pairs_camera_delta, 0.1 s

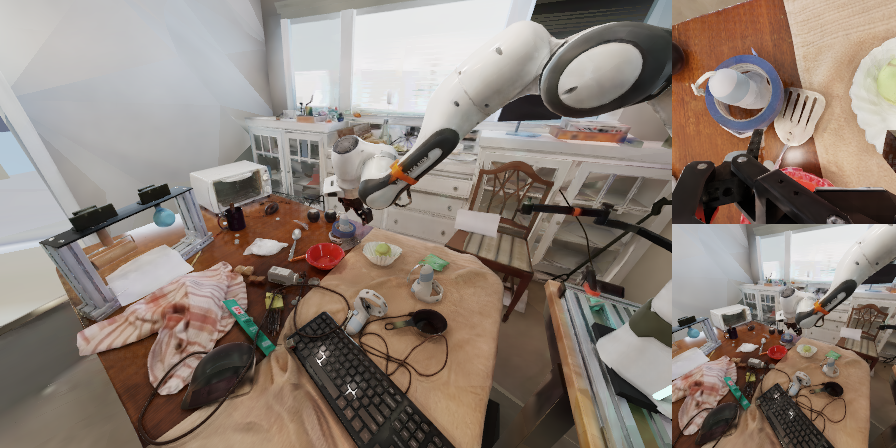R 75 -25 885, 15 51 85, 68 57 -47, 88. Camera 599, 0 -86 -50

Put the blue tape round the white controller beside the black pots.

done
